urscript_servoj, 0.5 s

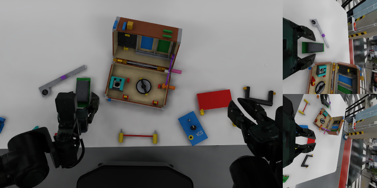R joints 0 -5 2 -142 89 85 101, 398 -268 196, 68 19 -71, 27 -96 0, 18. L joints -50 57 -95 -116 86 -3 61, 445 190 21, 71 3 -70, 0 -100 -4, 63. Camera 303 -1 843, 17 -1 -98, 2 -100 2
servoj([-0.0014, -0.0882, 0.0365, -2.4707, 1.5475, 1.4830, 1.7702]) # right
rq_move(207) # right
servoj([-0.8725, 0.9912, -1.6640, -2.0219, 1.4978, -0.0585, 1.0687]) # left
rq_move(87) # left

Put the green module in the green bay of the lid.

rq_move(208) # right
servoj([-0.8733, 0.9864, -1.6644, -2.0185, 1.4963, -0.0562, 1.0731]) # left
rq_move(245) # left
